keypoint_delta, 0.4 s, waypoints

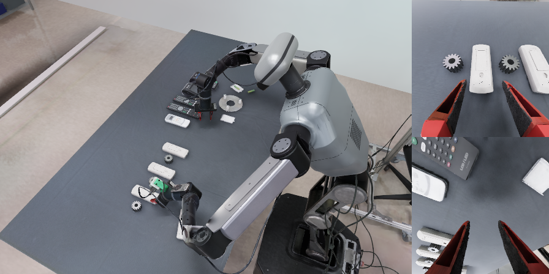R 1 1083 1037, 1 100 -9, 100 -1 8, 44. L -209 1125 619, -69 65 34, 44 0 90, 65. Camera 1167, 0 76 64, 100 0 0

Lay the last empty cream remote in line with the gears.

R500500500496500500505500500 L508449426598539508539537542
